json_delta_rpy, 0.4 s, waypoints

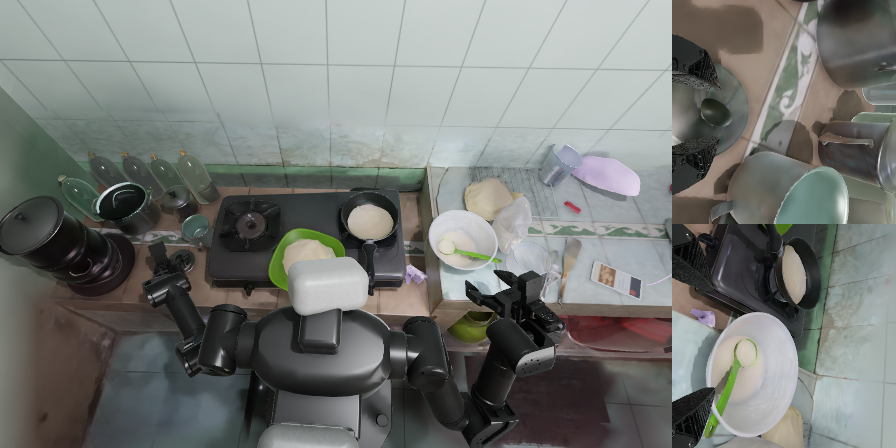R 269 -441 387, 75 33 -57, 39 -92 -1, 92. L 402 645 40, 64 27 -72, 39 -92 1, 46. Camera -128 -41 1395, 47 3 -88, 6 -100 0

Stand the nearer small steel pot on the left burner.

{"left": {"position": {"x": 32.0, "y": -8.2, "z": 89.3}, "rotation": {"roll": 0.3, "pitch": -0.6, "yaw": -0.1}, "grip": 0.40}}
